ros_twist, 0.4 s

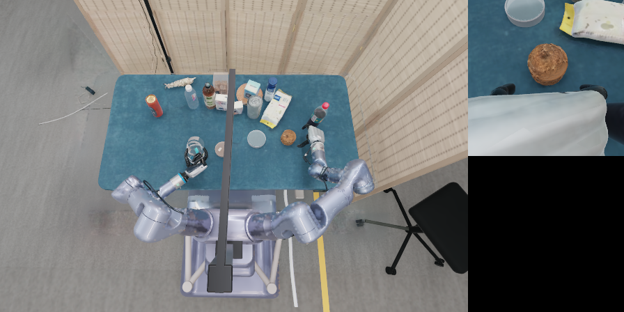R 458 -352 73, 18 59 -79, 96 -28 1, 94, tips -15 76 134, -22 157 138, -27 79 86, -39 82 70, -56 79 65. L 356 188 114, 97 24 6, 24 -90 -36, 77, tips 12 84 128, 27 149 139, 30 80 88, 41 82 68, 57 79 64. Camera -34 -14 1213, 31 1 -95, 4 -100 0

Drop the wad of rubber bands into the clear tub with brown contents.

right_twist: {linear: {x: 0.001, y: -0.010, z: -0.002}, angular: {x: -0.01, y: 0.00, z: -0.01}}
right_gripper: {position: 0.101}
right_thumb: {thumb_x: 0.000, thumb_y: 0.000, thumb_z: 0.000}
right_index: {index_x: 0.000, index_y: 0.000, index_z: 0.000}
right_middle: {middle_x: 0.000, middle_y: 0.000, middle_z: 0.000}
right_ring: {ring_x: 0.000, ring_y: 0.000, ring_z: 0.000}
right_little: {little_x: 0.000, little_y: 0.000, little_z: 0.000}
left_twist: {linear: {x: -0.003, y: -0.009, z: -0.002}, angular: {x: 0.36, y: -0.19, z: 0.01}}
left_gripper: {position: 0.059}
left_thumb: {thumb_x: 0.000, thumb_y: 0.000, thumb_z: 0.000}
left_index: {index_x: 0.000, index_y: 0.000, index_z: 0.000}
left_middle: {middle_x: 0.000, middle_y: 0.000, middle_z: 0.000}
left_ring: {ring_x: 0.000, ring_y: 0.000, ring_z: 0.000}
left_little: {little_x: 0.000, little_y: 0.000, little_z: 0.000}
